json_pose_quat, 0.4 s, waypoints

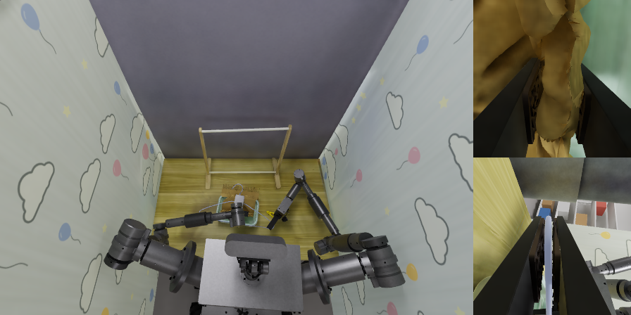R 237 -112 94, -82 54 -17, -18 3 98, 5. L 309 55 39, 20 -3 -98, -97 13 -20, 16. Camera -153 48 1424, 51 2 -86, 6 -100 1
{"right": {"position": [0.237, -0.112, 0.094], "rotation": [0.284, 0.387, -0.660, -0.578], "gripper": 0.005}, "left": {"position": [0.309, 0.055, 0.039], "rotation": [0.066, -0.655, 0.749, -0.074], "gripper": 0.016}}

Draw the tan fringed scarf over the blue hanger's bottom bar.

{"right": {"position": [0.239, -0.112, 0.096], "rotation": [0.269, 0.395, -0.666, -0.572], "gripper": 0.000}, "left": {"position": [0.309, 0.055, 0.049], "rotation": [0.067, -0.661, 0.744, -0.071], "gripper": 0.000}}
